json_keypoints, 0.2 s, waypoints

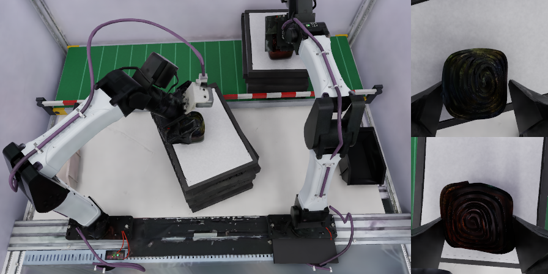R 536 -272 224, 74 5 -67, 6 -100 0, 83. L 224 23 248, 7 -63 -78, -99 -12 1, 83. Camera -177 -51 953, 46 3 -89, 0 -100 -4
{"right": {"points": [446.9, -277.6, 304.4, 532.8, -220.5, 224.5, 539.2, -322.9, 224.0]}, "left": {"points": [216.2, 98.8, 341.0, 173.6, 17.1, 248.6, 275.4, 29.7, 247.4]}}

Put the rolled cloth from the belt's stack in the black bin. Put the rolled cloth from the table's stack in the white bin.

{"right": {"points": [449.4, -276.8, 302.5, 535.8, -219.6, 223.1, 542.2, -322.0, 222.6]}, "left": {"points": [215.5, 99.2, 342.2, 173.9, 17.0, 249.8, 275.6, 30.1, 249.2]}}
